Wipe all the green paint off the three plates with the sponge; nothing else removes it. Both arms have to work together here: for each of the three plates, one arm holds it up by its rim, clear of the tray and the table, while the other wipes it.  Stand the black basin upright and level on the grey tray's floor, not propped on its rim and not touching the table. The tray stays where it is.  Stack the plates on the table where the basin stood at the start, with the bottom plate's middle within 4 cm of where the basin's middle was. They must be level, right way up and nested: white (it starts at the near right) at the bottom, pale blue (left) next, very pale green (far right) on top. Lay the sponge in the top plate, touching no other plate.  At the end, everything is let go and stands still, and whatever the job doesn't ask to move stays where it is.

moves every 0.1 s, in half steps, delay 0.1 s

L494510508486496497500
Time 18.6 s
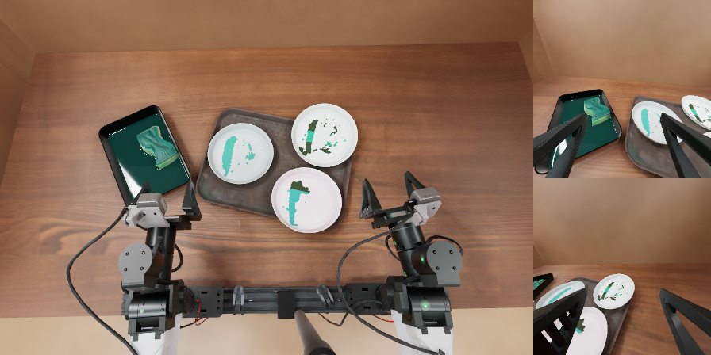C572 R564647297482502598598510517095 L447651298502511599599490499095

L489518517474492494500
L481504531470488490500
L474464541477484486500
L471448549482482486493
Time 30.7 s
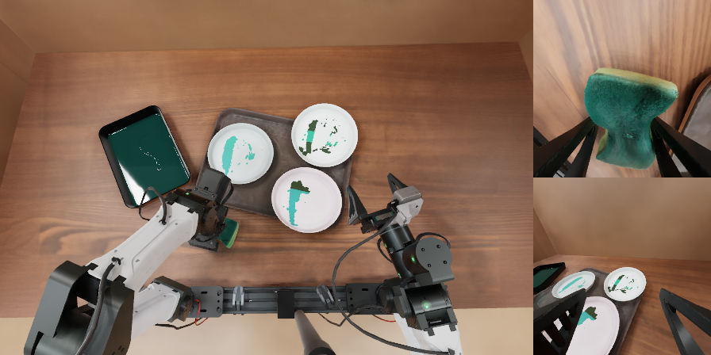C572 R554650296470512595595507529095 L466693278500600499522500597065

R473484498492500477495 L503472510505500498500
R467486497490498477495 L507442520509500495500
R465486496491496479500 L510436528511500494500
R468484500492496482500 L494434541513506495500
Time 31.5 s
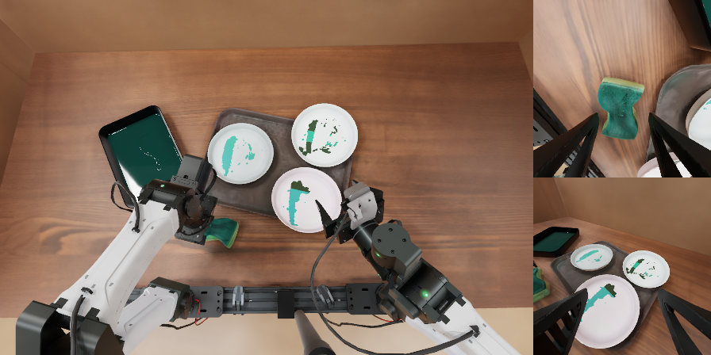C572 R538654291462539584589491545090 L459680282501600503524497597064

R451478499491492485500 L434474535502538494500
R448478500491490485500 L437480539503542493500
R446478500492490488500 L439484544504544491500
R444478499491490490500 L438486546505544489500
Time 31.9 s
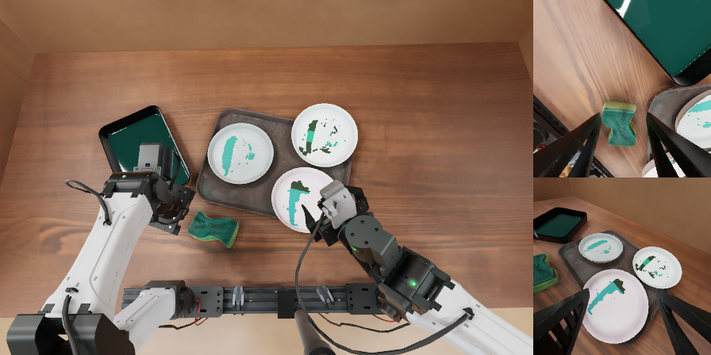C572 R529656290460551576583485553086 L446677287502600505535495594060

R442480498489490489500 L438484550506544490493
R440478499489490489500 L438484552509544489493
R437478500489490491500 L437484554509544489500
R456476501494494498500 L460490540506534490500
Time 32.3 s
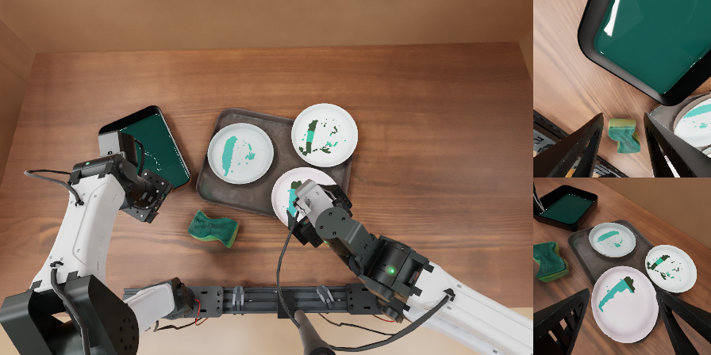C572 R521657289461563567576481562086 L434675294506600506549492587053

R454476501494494498494 L460490540508534490500
R448480496490490494494 L451488545508532490500
R433482494487486490500 L435486553510534491500
R447480498492490499500 L457490543507528492500
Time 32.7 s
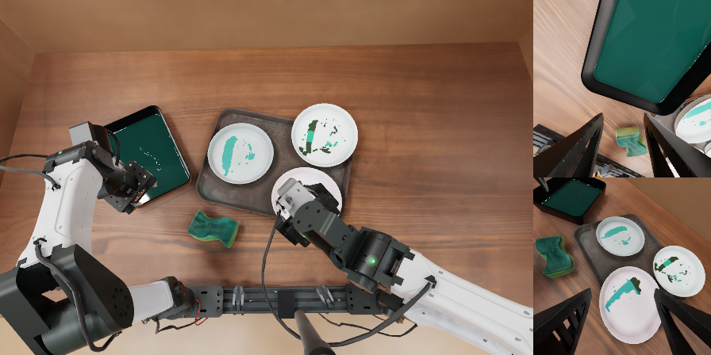C572 R514658288463570561571479567081 L425674299509599507560489579053

R446482495492490499500 L457492541508528490492
R442484494489488495500 L449490544508530490492
R429486493486484492500 L431490552511532489500
R444484494491488496500 L453492541510526491500
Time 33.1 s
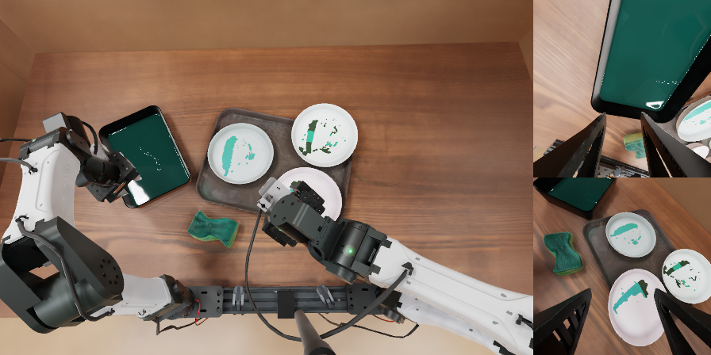C572 R507658287465576554566479572081 L415673304512599508569486571045

R443484492491486496500 L455492542512528492500
R439486490488484493500 L449490546510528491500
R428488490487482490500 L430492555512530492500
R443488492491486496500 L448496543512524492500
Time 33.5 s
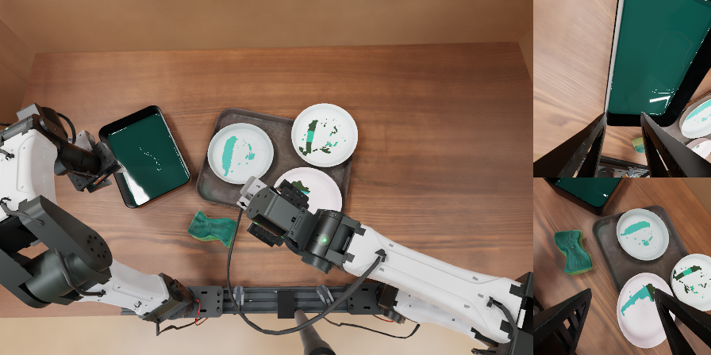C572 R500659286468583546560481577081 L406671310514599509577483562045

R439490490490484494500 L450502542510526491493
R434492488485480489500 L447504545511528489493
R427492489485480489500 L440508551512528492500
R418496484482476486494 L477534525503522486500
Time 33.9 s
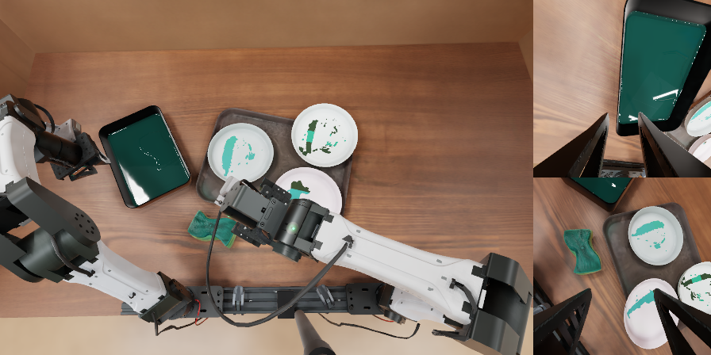C572 R492659285472589537553482583081 L396671316517598509583480552039

R411498481479474483494 L514554503497516481500
R398500480477470482500 L517546507500510485500
R396504479475470481500 L509534515504506491500
R396508479475470481500 L504524517507504494500
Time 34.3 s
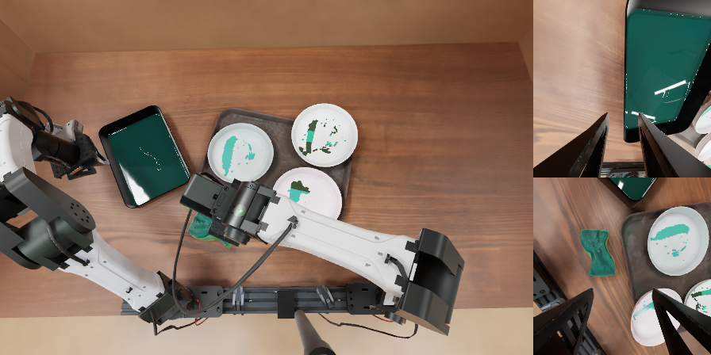C572 R481661283483596522541487590076 L394676317521598507586478546039

R399510478475470483500 L506518511504502491500
R425508482483476493500 L511518505502502490500
R455524484487482495500 L511516505502502490500
R482532482488488493500 L511516505502502490500
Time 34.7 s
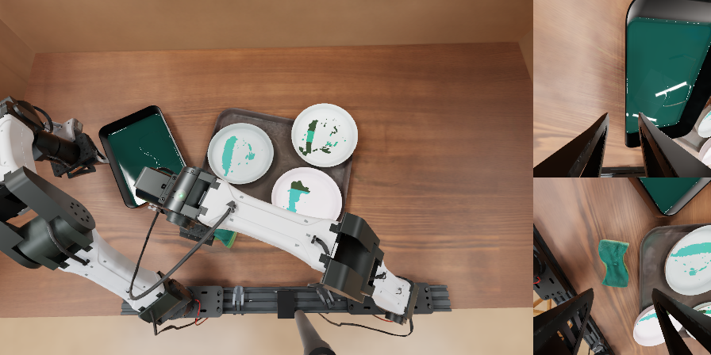C572 R468663281493599509529494595076 L393676318519598509587479545039

R488540482489490491500 L511516505500500489500
R490534483490492492500 L509516504499500491500
R488528487495492496500 L507512503500500494500
R484520491497494501500 L504504502
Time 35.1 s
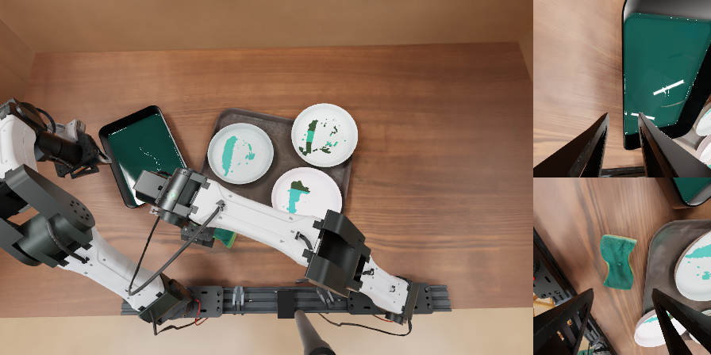C572 R468669280499600504527497596076 L394678318523597509586476545039

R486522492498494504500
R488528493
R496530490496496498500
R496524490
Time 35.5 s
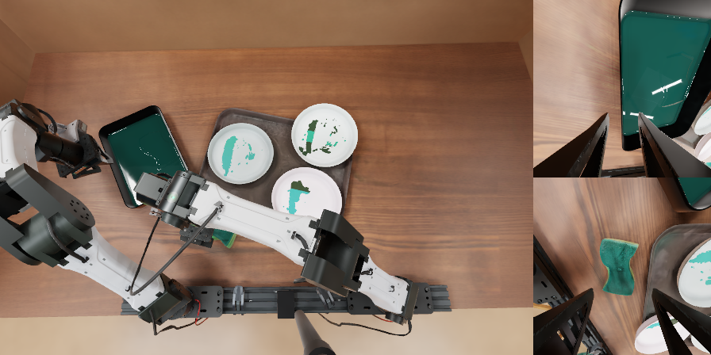C572 R467672280497600504526497597076 L395679319524597509586474545039

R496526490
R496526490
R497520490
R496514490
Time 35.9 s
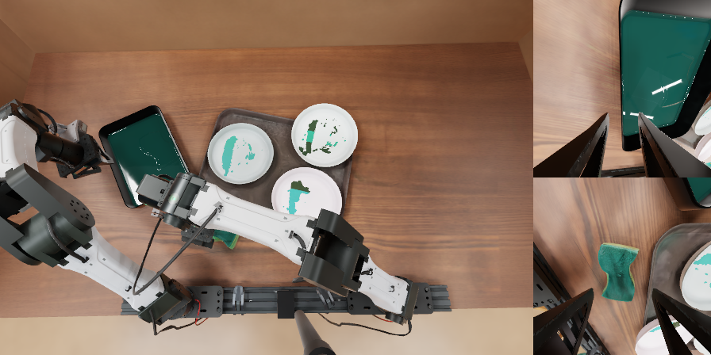C572 R467674280497600504526497597076 L395679319524597509586474545039

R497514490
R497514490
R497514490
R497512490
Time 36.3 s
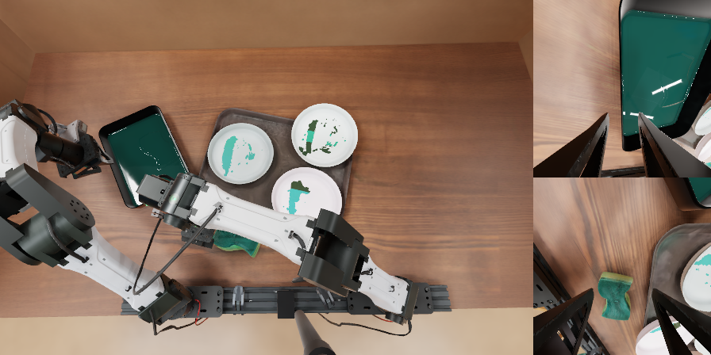C572 R467674280497600504526497597076 L395679319524597509586474545039

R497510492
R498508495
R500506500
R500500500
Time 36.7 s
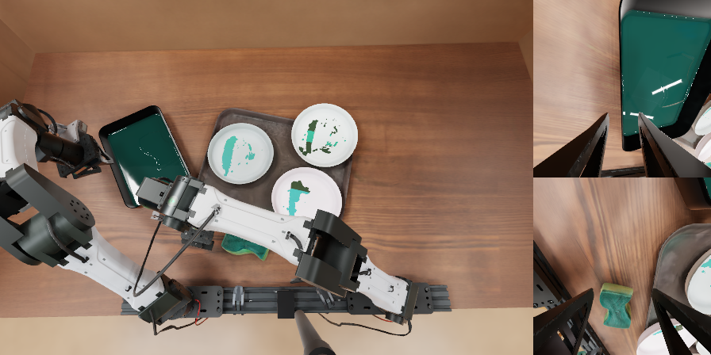C572 R466676279498600503524498597076 L395679319524597509586474545039

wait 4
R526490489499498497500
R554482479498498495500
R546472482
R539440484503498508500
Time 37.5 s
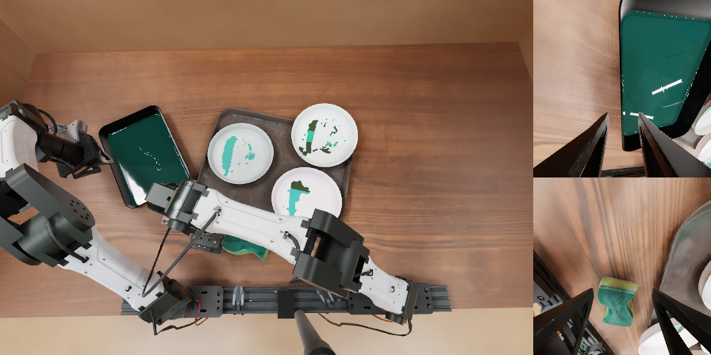C572 R472680276505600500524499597076 L395679319524597509586474545039

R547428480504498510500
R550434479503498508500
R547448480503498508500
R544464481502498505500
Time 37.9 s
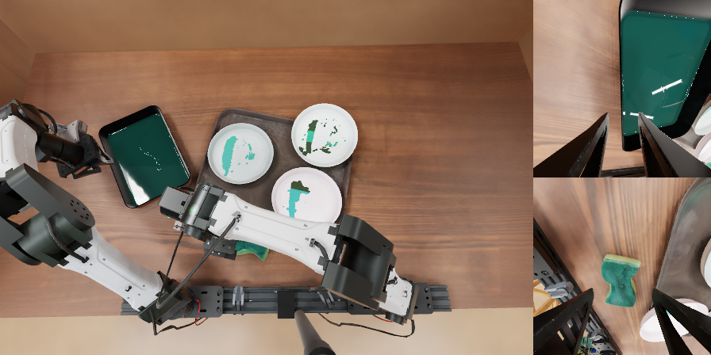C572 R481674273505600500523499597076 L395679319524597509586474545039

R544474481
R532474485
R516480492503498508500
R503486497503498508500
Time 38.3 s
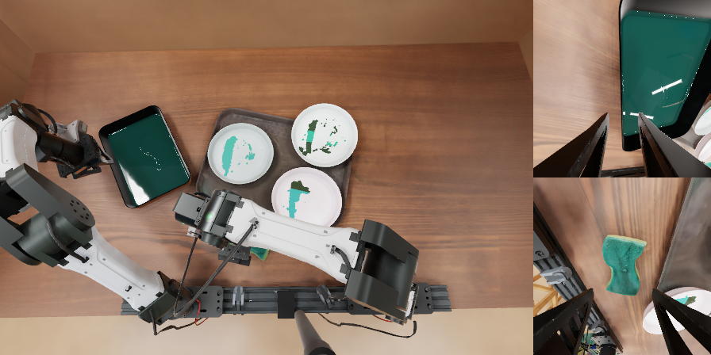C572 R488674270506600499522499597076 L395679319524597509586474545039

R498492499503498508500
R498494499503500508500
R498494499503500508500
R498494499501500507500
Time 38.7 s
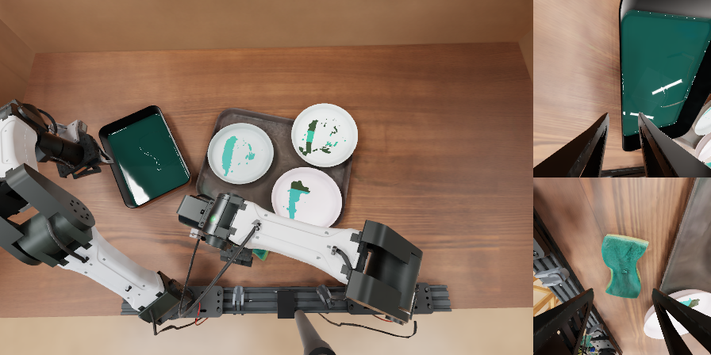C572 R488676269505600500522499598076 L395679319524597509586474545039

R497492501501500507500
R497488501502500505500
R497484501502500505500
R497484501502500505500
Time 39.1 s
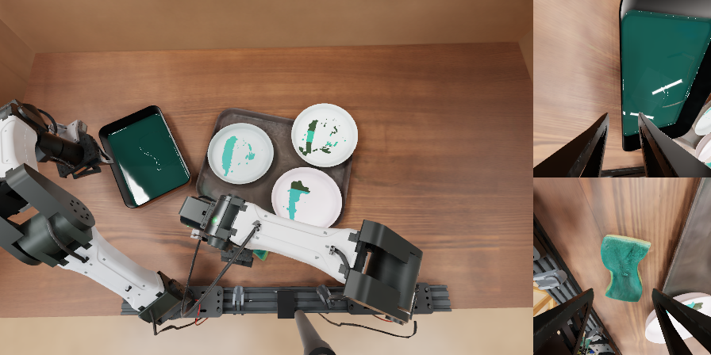C572 R488678269505600500522499598076 L395679318524597509586474545039

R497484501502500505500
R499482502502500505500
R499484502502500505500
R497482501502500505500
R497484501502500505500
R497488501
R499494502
